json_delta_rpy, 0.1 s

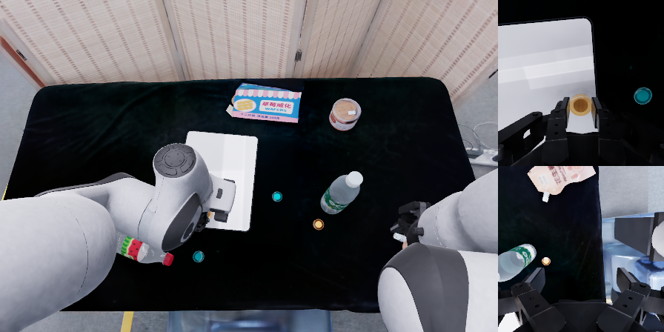R 327 -254 302, -3 0 -100, -100 2 3, 85. L 437 132 69, -1 -2 -100, -99 11 1, 26. Camera 240 -6 857, 39 4 -92, 8 -100 -1

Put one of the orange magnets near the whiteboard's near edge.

{"left": {"position": {"x": 5.6, "y": 2.5, "z": -4.7}, "rotation": {"roll": 0.0, "pitch": 0.1, "yaw": -0.2}, "grip": 0.01}}
